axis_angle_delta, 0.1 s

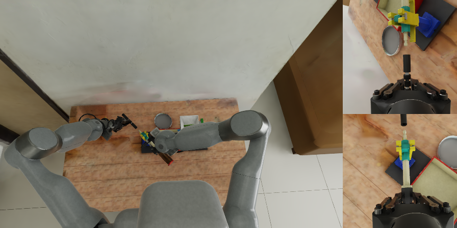R 411 43 113, 20 19 -96, 67 -74 -1, 25. L 580 203 110, 46 -50 -73, -50 54 -68, 15. Camera 48 -18 1272, 44 -2 -90, -4 -100 0

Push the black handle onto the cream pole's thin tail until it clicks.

right position: 0.0 0.0 0.0; gripper: 0.0
left position: 0.0 -0.2 0.1; rotation: -0.40 -0.24 -0.88 0.1; gripper: 0.0
